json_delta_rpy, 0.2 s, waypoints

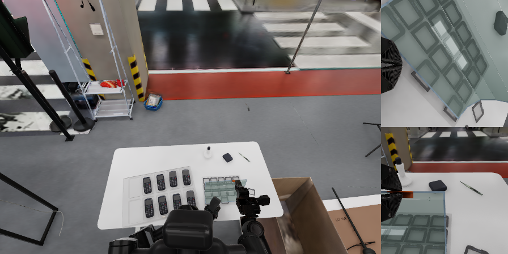R 438 -310 165, 83 1 -56, -56 -2 -83, 2. L 345 -197 15, 54 -46 -70, -65 -76 0, 0. Camera -55 1 1279, 65 -2 -76, -3 -100 1

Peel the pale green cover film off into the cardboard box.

{"right": {"position": {"x": -34.0, "y": -2.6, "z": 22.2}, "rotation": {"roll": 0.5, "pitch": -7.4, "yaw": -0.1}, "grip": 0.00}, "left": {"position": {"x": -1.1, "y": 0.6, "z": -1.8}, "rotation": {"roll": 0.2, "pitch": 0.3, "yaw": 0.1}}}
